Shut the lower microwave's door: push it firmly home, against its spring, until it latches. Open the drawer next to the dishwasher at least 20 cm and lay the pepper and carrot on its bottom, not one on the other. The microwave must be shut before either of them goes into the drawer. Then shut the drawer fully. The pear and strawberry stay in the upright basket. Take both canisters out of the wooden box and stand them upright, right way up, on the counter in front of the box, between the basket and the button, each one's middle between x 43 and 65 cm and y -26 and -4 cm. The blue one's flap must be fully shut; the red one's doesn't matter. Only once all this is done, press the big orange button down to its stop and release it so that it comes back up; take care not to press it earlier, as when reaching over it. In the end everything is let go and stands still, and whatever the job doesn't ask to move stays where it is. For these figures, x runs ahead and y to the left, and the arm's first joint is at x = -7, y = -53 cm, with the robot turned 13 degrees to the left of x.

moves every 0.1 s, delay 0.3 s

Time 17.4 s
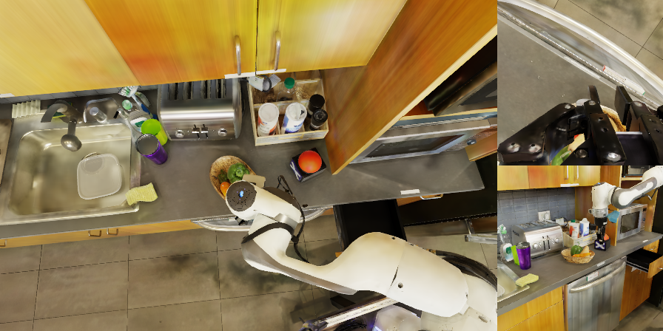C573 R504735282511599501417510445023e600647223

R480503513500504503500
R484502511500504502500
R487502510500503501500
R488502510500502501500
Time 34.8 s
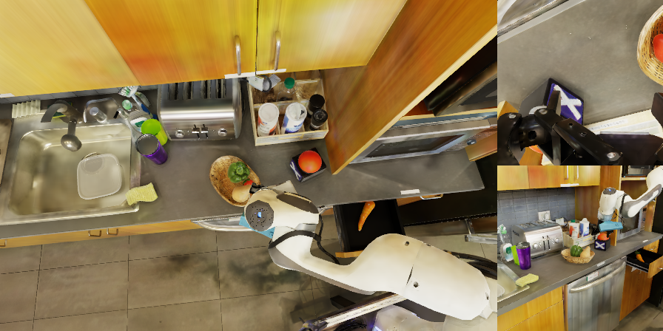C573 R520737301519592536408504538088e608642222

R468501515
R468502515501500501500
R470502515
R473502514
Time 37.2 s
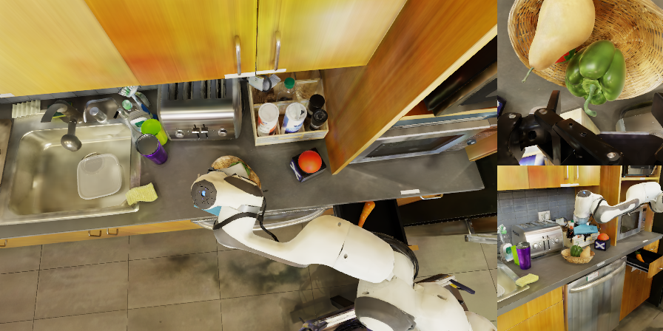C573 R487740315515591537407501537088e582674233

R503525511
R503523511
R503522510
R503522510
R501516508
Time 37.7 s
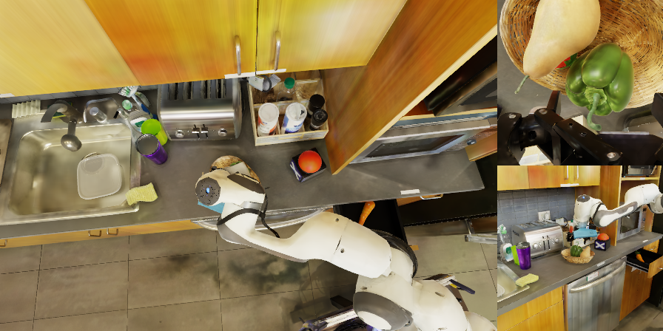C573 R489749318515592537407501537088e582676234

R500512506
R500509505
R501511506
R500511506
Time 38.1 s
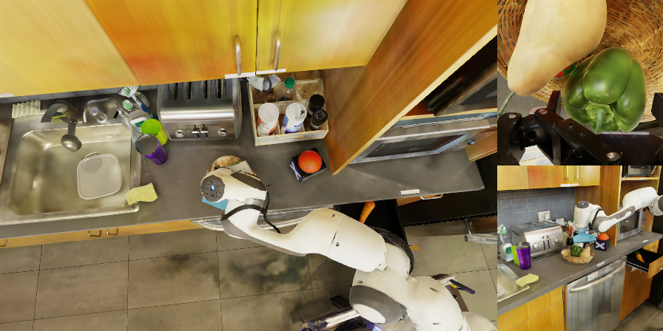C573 R490756321515592537407501537088e582679236

R500507504
R500506503
R500506504
R500507504
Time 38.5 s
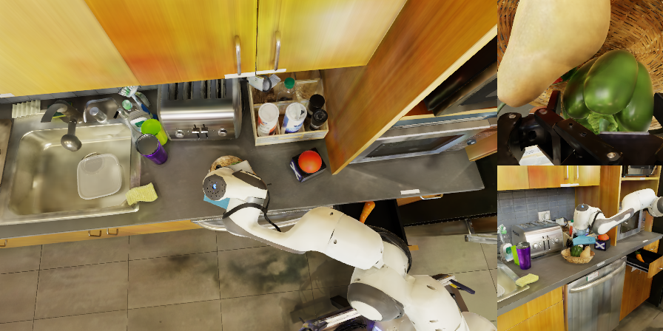C573 R490760323515592537407501537088e582680237

R500507504
R499504503
R499501502
hold
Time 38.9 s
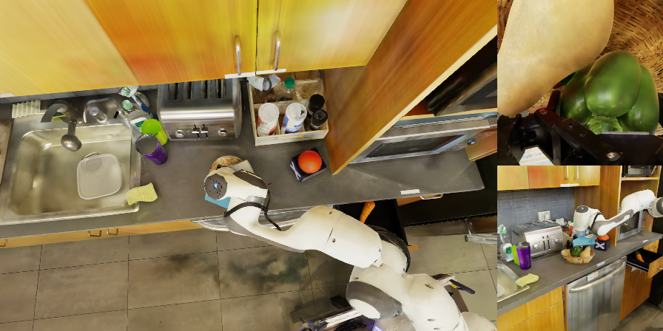C573 R491762324515592537407501537088e582682237

hold
hold
R499499500501500500460
R499499500500500500460
R499500500500500500460
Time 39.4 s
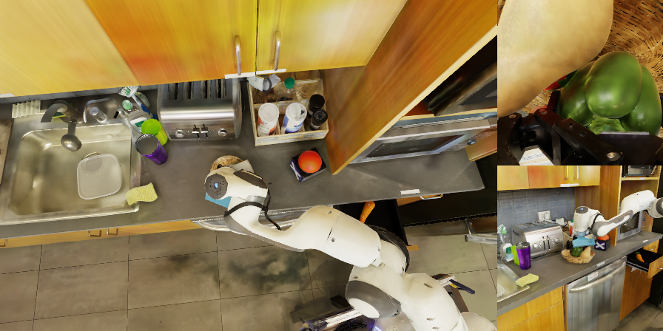C573 R491763324515592537407501537088e582682237

R500501500500500500460
R499486500500500500460
R498470500500499500460
R502452497499493499490
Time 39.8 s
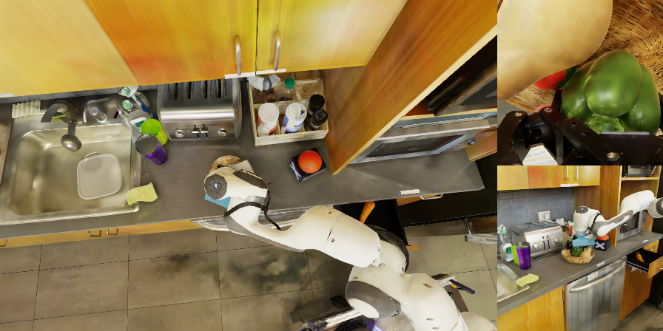C573 R491762325515591538407500537082e582681237

R507446493498487499490
R512447492498485499490
R512448493499484500490
R506472494499491500490
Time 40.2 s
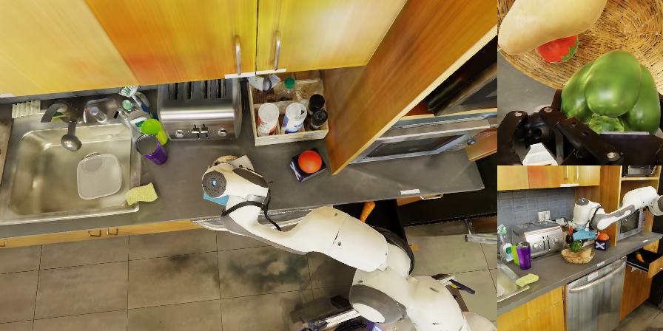C573 R491743324511592538403502524082e586672235

R502494496
R499507500
R498501502
R500495501
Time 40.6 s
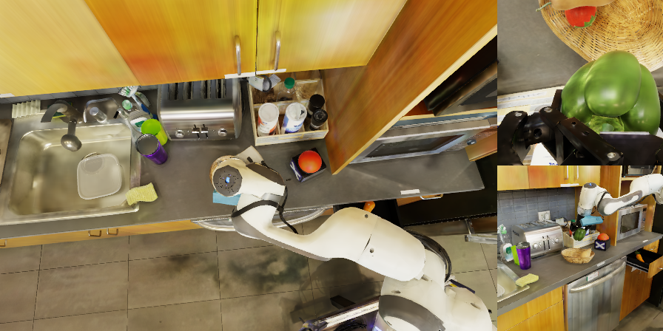C573 R494733322507592538401502514082e592662234

hold
R500503500
hold
hold
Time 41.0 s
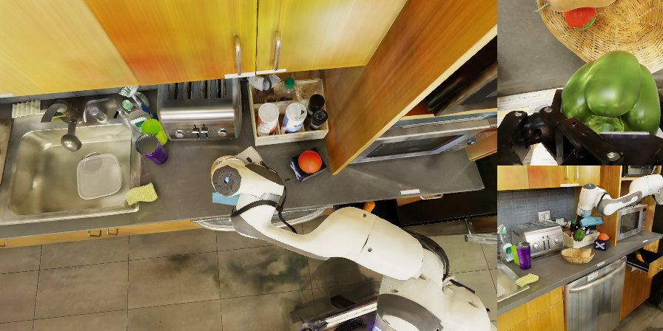C573 R494732322507592538401502514082e591663234

hold
hold
hold
R512500491498497497490
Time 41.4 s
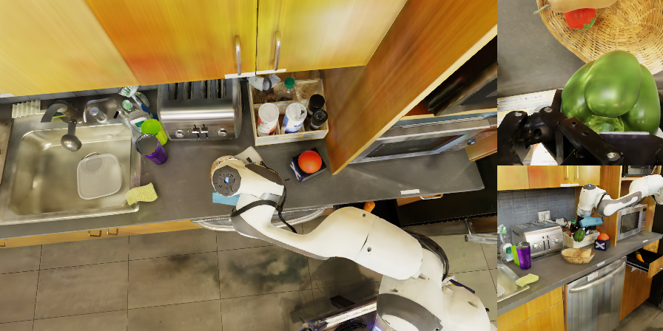C573 R494733322507592538401502514082e593661233

R525499483495493495490
R533497478494493494490
R532496479494493494490
R530501479495492494490
R530501479495493494490
R531499480495493495490
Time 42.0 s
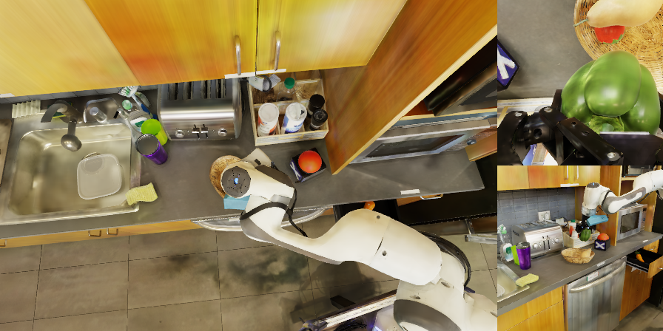C573 R505732315512594532401511503082e599654231

R530499480494493494490
R531501480494493494490
R532501481494493494490
R533501482494492494490
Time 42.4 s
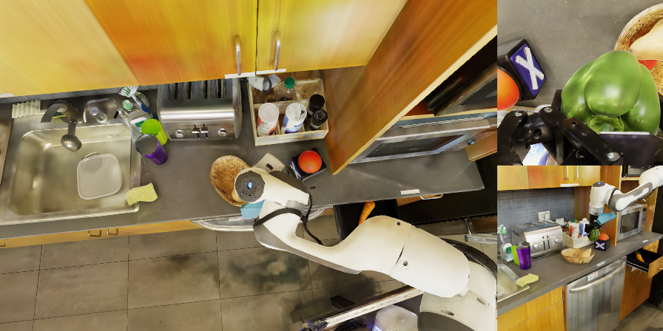C573 R517732307517595527402520491082e606646227

R533502483494492493490
R532504484495493494490
R533505485495493494490
R534506486495493494490
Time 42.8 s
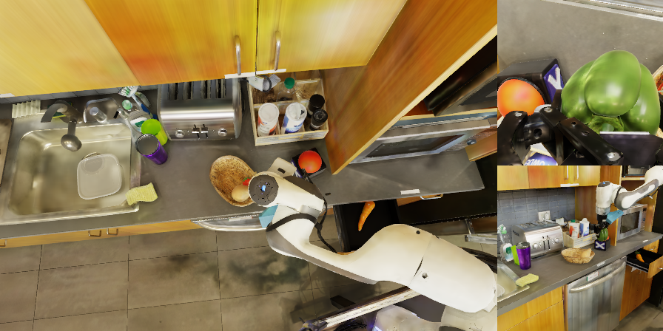C573 R531732300523595520407528478082e612640222

R533506488494493494490
R533507488494493494490
R534507489494493494490
R535508490495492494490
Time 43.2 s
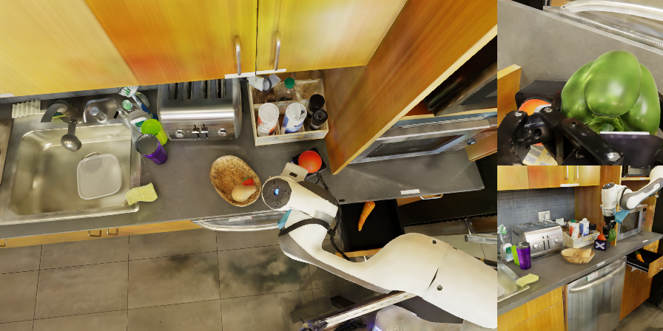C573 R544735295530594516412534465082e616636216

R534509491495492494490
R534510493495493494490
R533510493495493494490
R534510494495493494490
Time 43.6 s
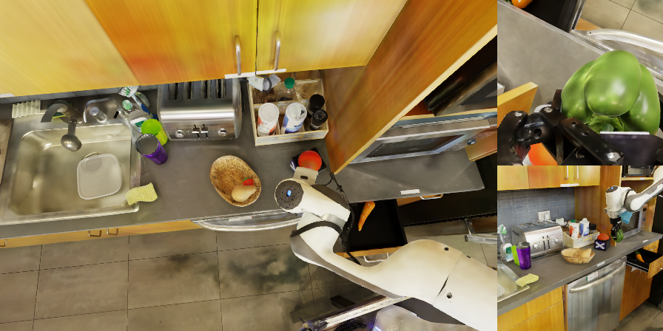C573 R559738291537592512421538453082e620633212

R534509493495493494490
R534509494495493494490
R534510494495492494490
R534510494496492494490
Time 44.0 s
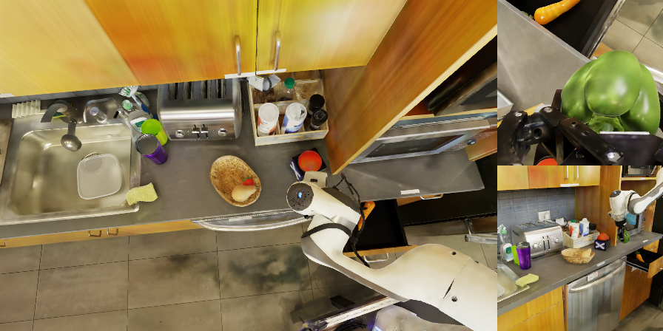C573 R572743289544589508430540442082e622631209

R534510493496493494490
R534509493495493494490
R534510494495492494490
R534510495495492494490
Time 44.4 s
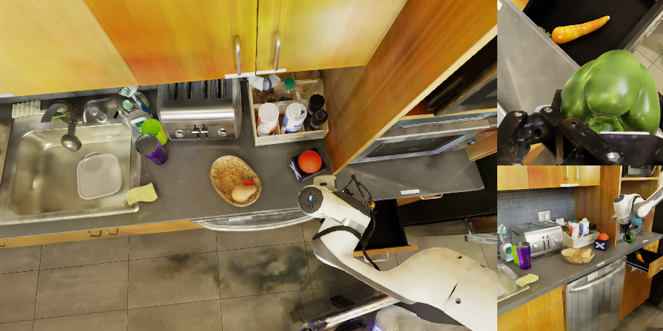C573 R586747286551586507440541431082e624630206

R534510494495492493490
R534509494495493493490
R534509494496493494490
R535509494496492494490
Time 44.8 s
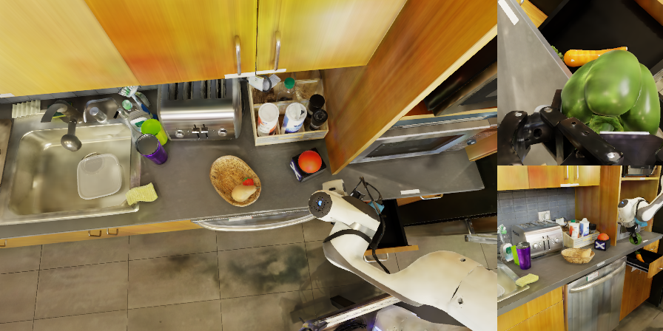C573 R600751284559581506453540421082e625629204

R535509494495492494490
R534511494495493494490
R533511495495493494490
R533513494495492494490
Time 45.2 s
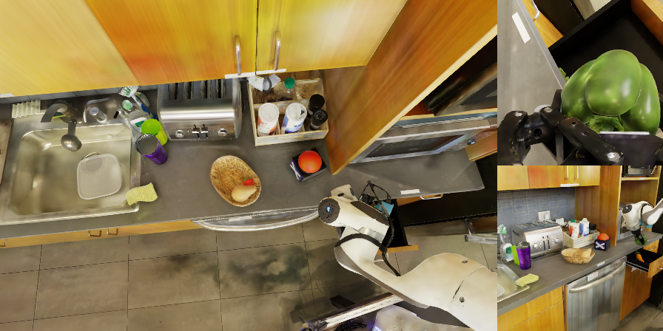C573 R616756281566575507467537413082e627629203

R531515494495492494490
R530518496495492493490
R528521497494491493490
R524526498494491494490
